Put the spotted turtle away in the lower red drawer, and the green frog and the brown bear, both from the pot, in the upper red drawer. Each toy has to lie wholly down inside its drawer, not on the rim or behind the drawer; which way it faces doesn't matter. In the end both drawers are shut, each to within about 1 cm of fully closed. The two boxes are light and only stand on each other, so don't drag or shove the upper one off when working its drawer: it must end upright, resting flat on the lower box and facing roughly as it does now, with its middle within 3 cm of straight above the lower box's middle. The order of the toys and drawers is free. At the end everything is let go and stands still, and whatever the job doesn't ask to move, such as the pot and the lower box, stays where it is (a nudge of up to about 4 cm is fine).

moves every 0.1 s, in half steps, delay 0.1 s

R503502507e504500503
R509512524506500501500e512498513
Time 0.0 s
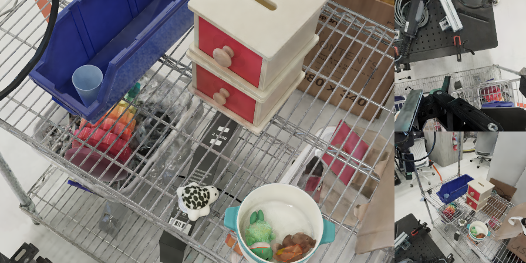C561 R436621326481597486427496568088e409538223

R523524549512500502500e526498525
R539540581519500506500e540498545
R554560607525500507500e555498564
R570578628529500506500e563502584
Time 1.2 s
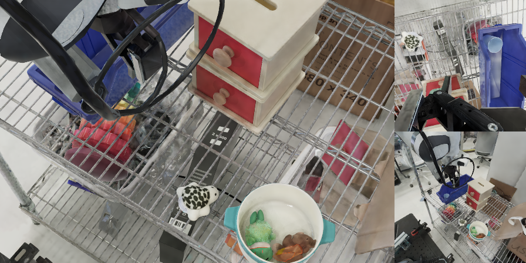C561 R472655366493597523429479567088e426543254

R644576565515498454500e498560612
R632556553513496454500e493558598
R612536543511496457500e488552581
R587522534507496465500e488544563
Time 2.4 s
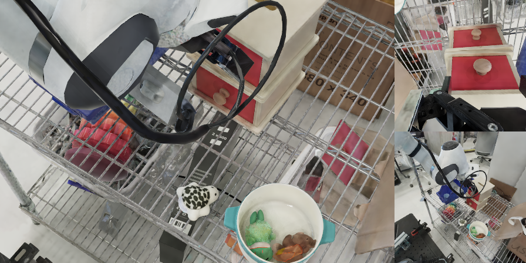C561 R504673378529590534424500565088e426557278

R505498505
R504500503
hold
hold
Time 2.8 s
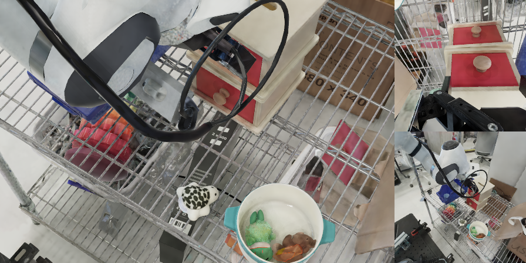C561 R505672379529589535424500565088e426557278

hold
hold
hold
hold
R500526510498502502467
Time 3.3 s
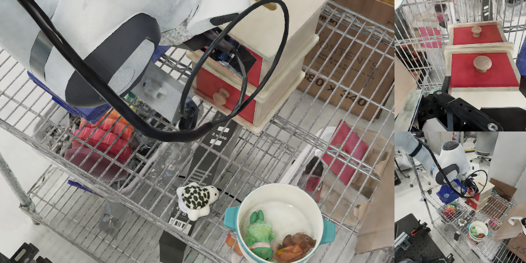C561 R505672379529589535424500565088e426557279

R502556521495502503467
R501570525495502503470
R504578529495500503479
R508574530495500503488
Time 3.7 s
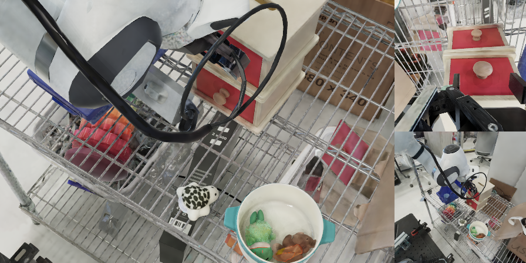C561 R505678380529590533424500565063e427560282

R513560529
R515548527
R510528520
R505514515
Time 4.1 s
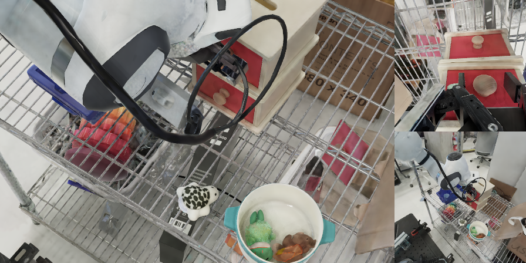C561 R506687383528591531424501566055e429566288

R500502510
R496498507
R495498505
R495498503
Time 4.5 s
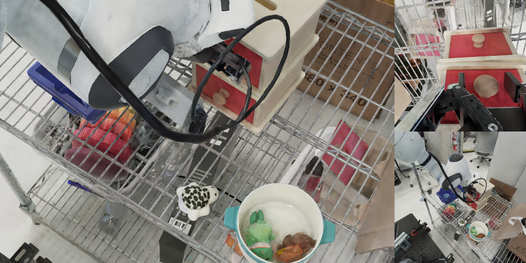C561 R508689384529591531424501565055e430568289

R496500499502500502460
R496500499502500500460
R496498497500500500460
R496498497500500500460
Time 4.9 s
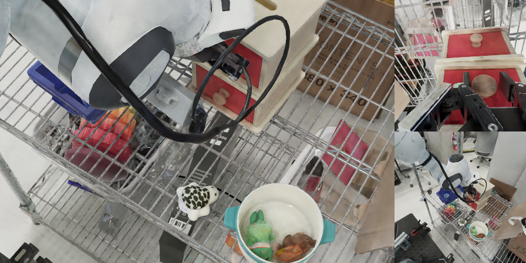C561 R507689385528591532424500565039e430568289

R496498497500500500465
R496498497500500500468
R477498473500500500468
R459498451500500500468
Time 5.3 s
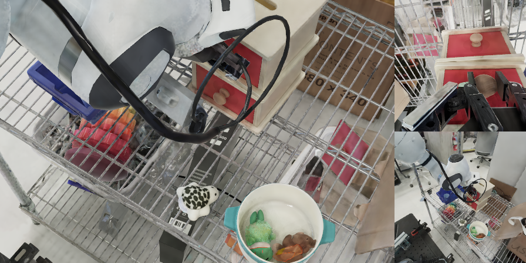C561 R507689385528591532424500565032e430568289

R457498449
R442498433
R434498424
R444496434
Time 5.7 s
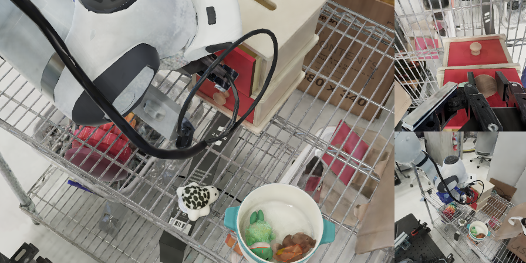C561 R504689381529590533424500565032e429565287

R445496436
R450496441
R454496446
R457496451
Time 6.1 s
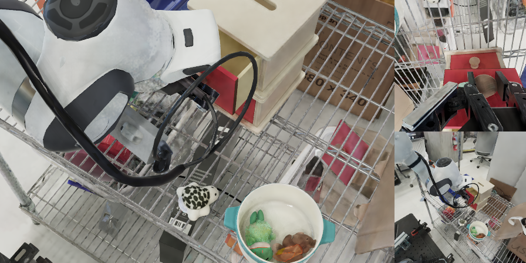C561 R497689373529590533424500565032e426560283

R467496463
R477496473
R485496483
R488496487
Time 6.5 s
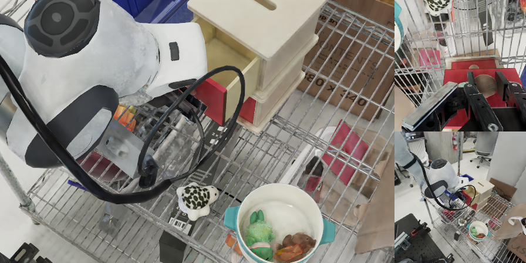C561 R493689369528590533424500565032e425558280

R490496490
R492496490
R491496492
R495496495
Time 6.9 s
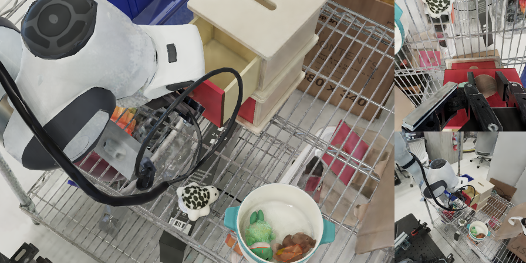C561 R493689368528590532424500565032e425558280

R496496497500500502523
R500496500500500502523
R489474486493492505523
R478452469484486509517
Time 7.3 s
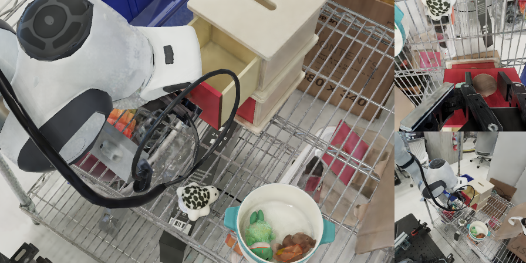C561 R492689367528591532424500565043e424557279

R484460448477474512508
R495474432474464517500
R525502423474460519491
R554524423472460519491
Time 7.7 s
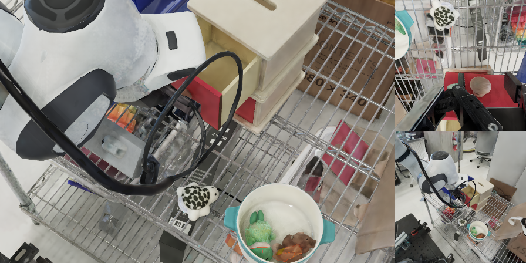C561 R488684363520594526418501557056e423552273

R556528444479470512493
R567530462482474511500
R574532476482476511500
R586536478479474512500
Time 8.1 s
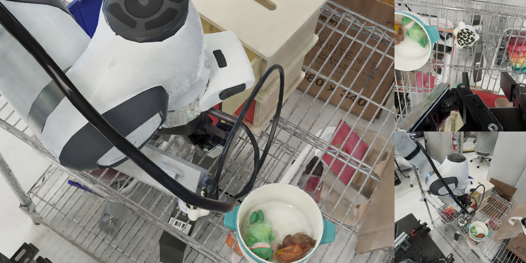C561 R495686350507598517410499543046e430551269

R578536489482482509500
R586542487482482509500
R589548483482478511500
R594550480481476513500
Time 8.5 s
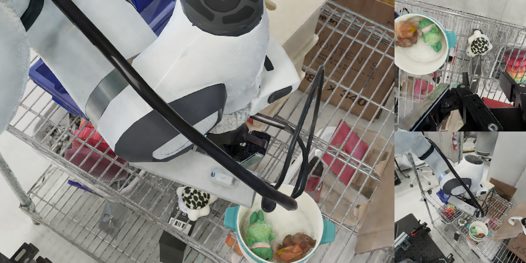C561 R504688345498600509406495533046e436554272

R587546483484480509500
R582546486486482507500
R571544490486484507500
R563542492488486508500
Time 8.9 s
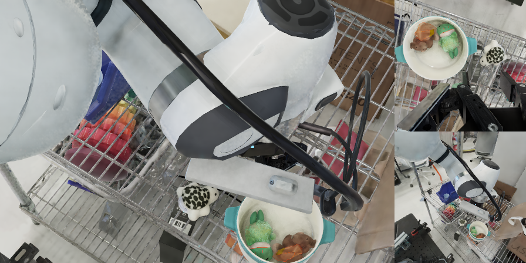C561 R513691340491600502403491524046e442559275

R556540493489488506500
R553538492491488504500
R548536493491490502500
R544532494491492502500
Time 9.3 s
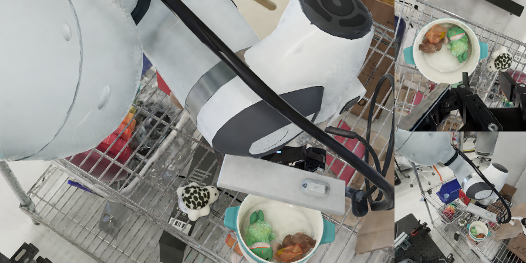C561 R518693338488599498403488519046e446563277

R542530494493492503500
R540530496493492503500
R540532494493494503500
R536530495493496503500
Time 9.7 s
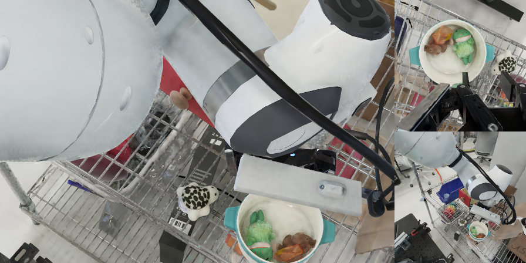C561 R521694337486599496402486515046e449565278

R531528498494496501500
R527526499494498499500
R524526501
R522524500
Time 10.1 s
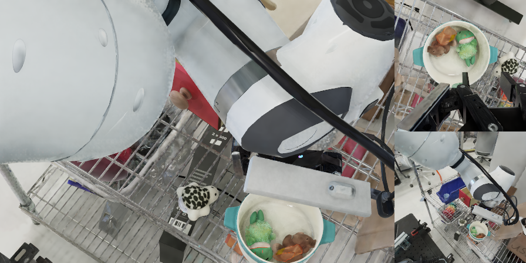C561 R522695337485599495402486515046e450566279

R520524500
R518522500
R514518501
R508510502
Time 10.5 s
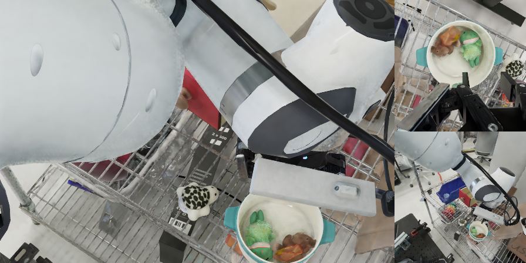C561 R524697336485599493402486513046e452568280

hold
R498496502
R496492501
R496494499
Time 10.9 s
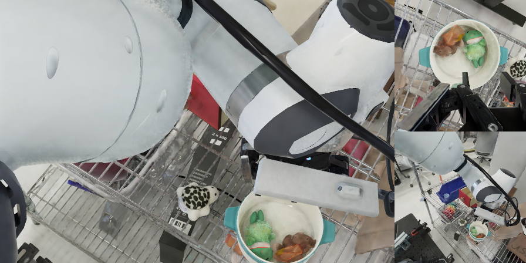C561 R525699337485599493402487514046e453570281

R496494497
R496496497
R496496497
R496496497
R496496497
R496496497
R476516499502482500500
R455536501502466500500
R464560487502466500500
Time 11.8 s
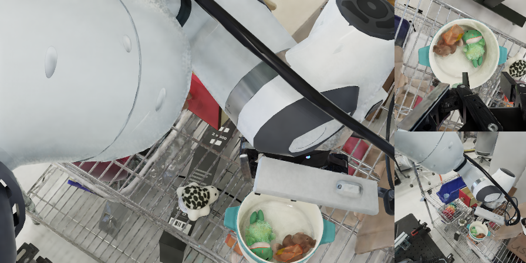C561 R525698337485599493402487514046e453570281

R487578473502474498500
R512588460502482498500
R523576464503488496500
R526582471503492496500
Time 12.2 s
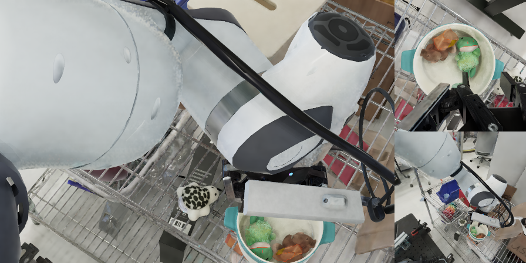C561 R520707333485598490401485501046e453571282

R524588480505494497500
R515584495504496499500
R507578505506496499500
R508558512506498499500
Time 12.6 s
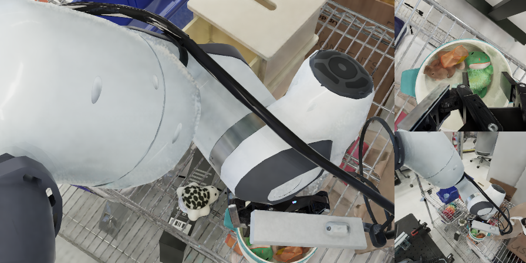C561 R522717329486598488401485499046e456575283

R509538516506498499500
R513524517506498499500
R515516517508498500500
R515516515506498499500
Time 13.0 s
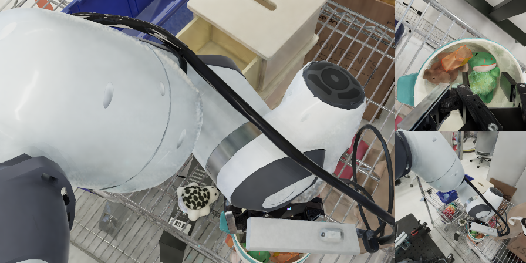C561 R521721329486598488401485499046e457578284

R514518513506498499500
R512518511
R509516506
R505510503502500498460
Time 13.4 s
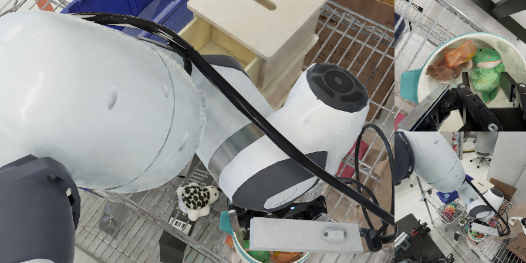C561 R522722330486598490401486498046e457579285

R502504502502500498460
R500498502500500500460
R498496500500500500465
R498496500500500500468
